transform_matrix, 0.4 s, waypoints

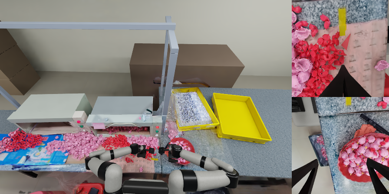R 301 -191 167, -2 -1 -100, 100 -3 -2, 89. L 335 31 63, -4 -26 -96, -100 7 2, 0. Camera -105 -12 1255, 69 4 -72, 4 -100 -1
right matrix: 0.028 0.999 -0.016 0.301 1.000 -0.029 -0.012 -0.191 -0.013 -0.015 -1.000 0.167; gripper: 0.089
left matrix: -0.064 -0.997 -0.042 0.335 -0.963 0.073 -0.261 0.031 0.263 0.023 -0.964 0.063; gripper: 0.000

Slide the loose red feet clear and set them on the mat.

right matrix: 0.028 0.999 -0.016 0.301 1.000 -0.028 -0.012 -0.191 -0.012 -0.015 -1.000 0.167
left matrix: -0.071 -0.997 -0.029 0.338 -0.962 0.076 -0.264 0.029 0.265 0.009 -0.964 0.058
